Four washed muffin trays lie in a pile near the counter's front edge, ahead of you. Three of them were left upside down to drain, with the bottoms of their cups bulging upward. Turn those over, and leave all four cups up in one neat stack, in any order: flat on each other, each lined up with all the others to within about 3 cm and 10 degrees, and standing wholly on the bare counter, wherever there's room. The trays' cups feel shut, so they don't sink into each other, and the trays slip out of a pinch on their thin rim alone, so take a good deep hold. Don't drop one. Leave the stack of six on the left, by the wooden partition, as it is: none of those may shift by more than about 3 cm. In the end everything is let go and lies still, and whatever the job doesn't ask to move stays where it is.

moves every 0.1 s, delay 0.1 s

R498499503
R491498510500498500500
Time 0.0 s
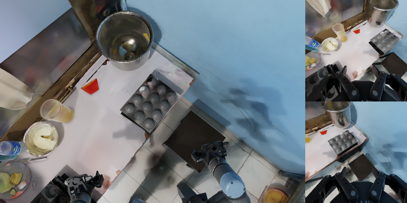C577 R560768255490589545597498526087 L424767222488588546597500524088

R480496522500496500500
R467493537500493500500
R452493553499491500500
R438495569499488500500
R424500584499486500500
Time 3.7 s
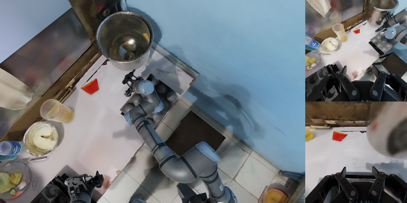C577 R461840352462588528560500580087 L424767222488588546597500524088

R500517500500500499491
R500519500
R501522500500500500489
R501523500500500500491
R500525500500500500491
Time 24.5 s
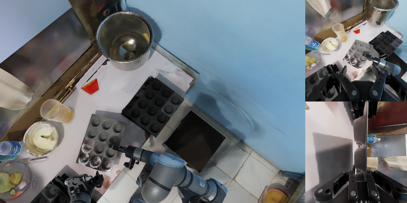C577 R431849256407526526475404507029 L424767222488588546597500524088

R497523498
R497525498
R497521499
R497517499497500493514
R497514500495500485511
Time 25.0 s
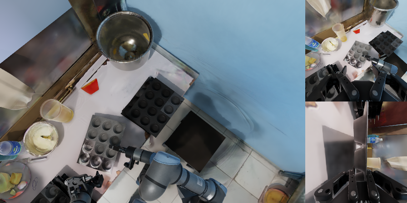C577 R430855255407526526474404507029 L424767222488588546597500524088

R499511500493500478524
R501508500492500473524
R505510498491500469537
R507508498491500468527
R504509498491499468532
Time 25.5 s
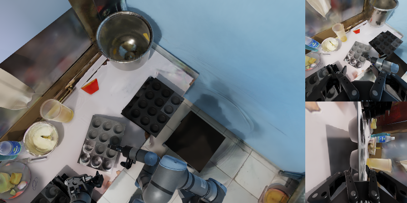C577 R430858255417551523451414514053 L424767222488588546597500524088

R501510499491499468530
R501511499491499468523
R503511499491500468519
R509511497492500471509
R515510496493500473505
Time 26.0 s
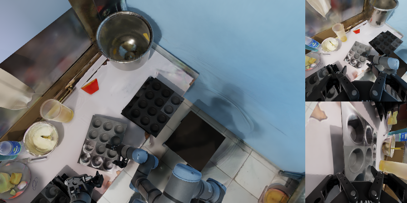C577 R430861255438577517426436520085 L424767222488588546597500524088

R516508495494500479500
R507506498496500486500
R497504501498500491500
R488503503499500495500
R482502505
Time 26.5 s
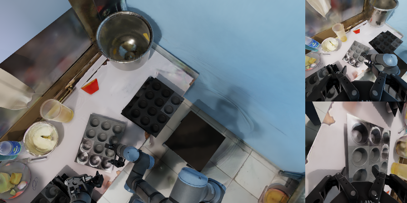C577 R432863255452587513416451523087 L424767222488588546597500524088

R485502504
R489503503
R505493498500500501500
R520483494500500504500
R523480494497506506500
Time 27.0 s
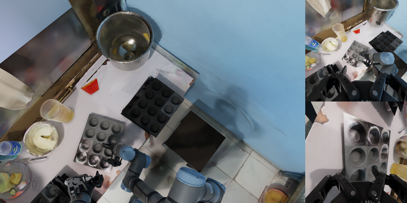C577 R430862255453587513416451522087 L424767222488588546597500524088

R520479495494511508500
R515481496490517509491
R510484497488520509491
R507485498487522509487
R506486499486523509487
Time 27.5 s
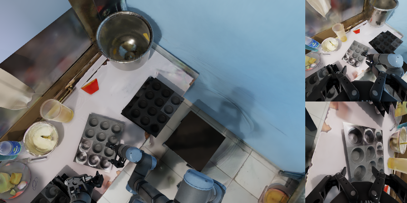C577 R435856254447584514425446538080 L424767222488588546597500524088

R505486499486523509490
R505486499486523509492
R505486499486523510491
R505486499486523510492
R504490499489518507495
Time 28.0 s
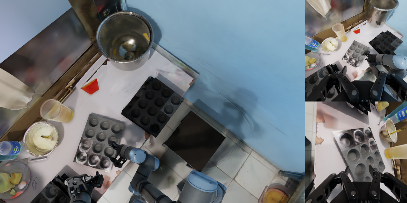C577 R436851253442580515442447562070 L424767222488588546597500524088

R503494500492512505500
R502497500495507503500
R501499500497504501500
hold
hold
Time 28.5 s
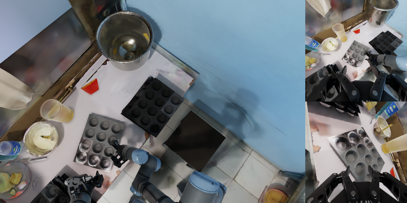C577 R436849253441579516451449571066 L424767222488588546597500524088

hold
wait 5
R500500501
R503500504499502502500
R507499509497506503500
R512498515493511505500
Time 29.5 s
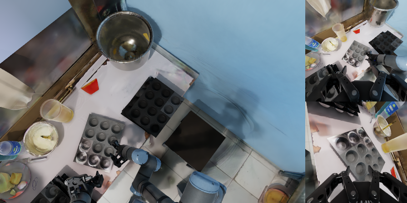C577 R437849254440579516453449572066 L424767222488588546597500524088

R518499521490516507500
R524498527487520509500
R529497532484524511500
R535496537481528513500
R541494541478531515500
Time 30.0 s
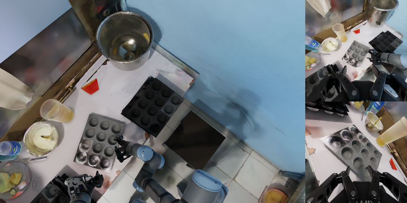C577 R443848262437576519472456585066 L424767222488588546597500524088

R547493544476534517500
R552492546474536519500
R557491547473538520500
R562490547471539522500
R567489546470539523500
